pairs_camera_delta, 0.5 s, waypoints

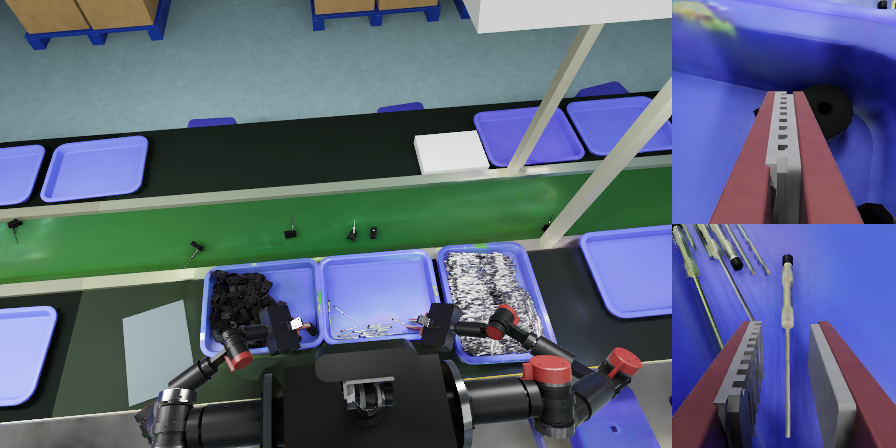R 251 331 1341, -64 12 76, 37 -82 44, 17. L -99 335 1332, 65 9 76, 34 85 -40, 0. Camera 1347, -3 -52 -85

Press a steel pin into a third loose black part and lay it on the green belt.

R: position x=-24 y=-8 z=+13 rotation rx=+0.4 ry=-0.1 rz=+0.5 grip=-1 | L: position x=+0 y=-1 z=+0 rotation rx=-0.8 ry=-0.4 rz=+0.1
